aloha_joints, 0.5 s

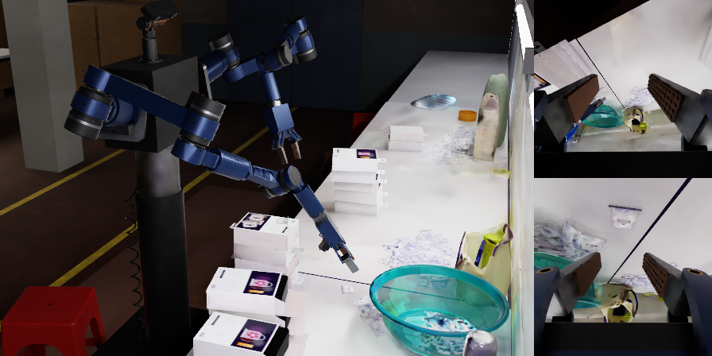R joints -18 78 -64 -130 -41 63, 619 -74 90, 50 23 -84, -40 92 1, 54. L joints -17 40 -119 93 -70 -70, 351 170 303, 35 -13 -93, 35 94 0, 61. Camera 934 -1679 946, -32 88 -34, 94 34 0
[-0.299, 0.690, -2.082, 1.624, -1.221, -1.215, 0.81, -0.318, 1.365, -1.117, -2.272, -0.724, 1.104, 0.72]

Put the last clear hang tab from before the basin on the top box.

[-0.299, 0.690, -2.082, 1.624, -1.221, -1.215, 0.79, -0.410, 1.459, -0.990, -2.348, -0.683, 1.108, 0.74]
